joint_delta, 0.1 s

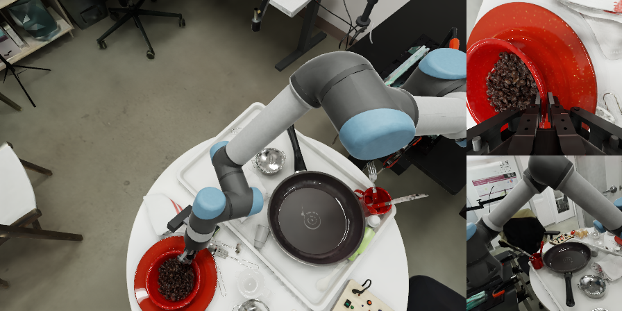R joints -203 -26 77 -164 -76 59, 822 -145 52, 44 7 -89, -88 -16 -45, 7. Camera 795 44 1017, -28 -33 -90, -74 67 -1

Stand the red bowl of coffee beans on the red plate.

R500500500501500500540
